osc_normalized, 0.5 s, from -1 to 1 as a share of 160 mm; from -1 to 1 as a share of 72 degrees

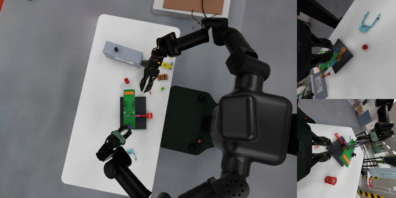R 428 -108 76, 19 86 -48, 88 -36 -30, 15. L 467 144 119, -26 -44 -86, 86 -50 0, 13. Camera 368 57 1193, 2 -11 -99, -98 -22 1

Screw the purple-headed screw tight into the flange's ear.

[0.000, 0.000, 0.000, 0.000, 0.000, 0.000, 0.68, 0.002, -0.005, -0.002, -0.001, 0.002, 0.008, 0.41]
